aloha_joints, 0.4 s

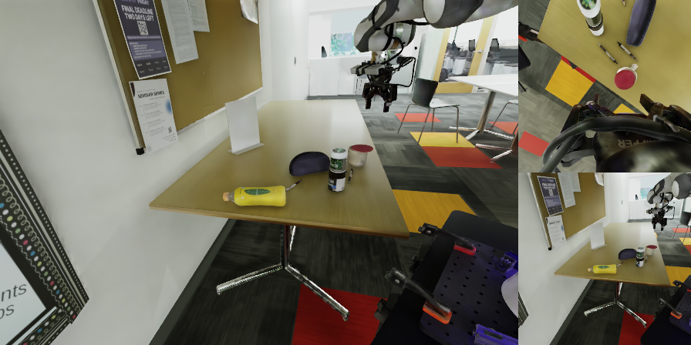R joints -32 48 -21 -65 16 109 61, 533 -529 259, -2 4 -100, 92 -40 -4, 90. Camera 140 496 514, 66 -60 -45, -70 -71 -6
[-0.554, 0.838, -0.367, -1.137, 0.278, 1.906, 1.057, 1.00]

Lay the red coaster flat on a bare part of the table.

[-0.637, 1.120, -0.367, -0.782, 0.335, 1.853, 1.334, 1.00]
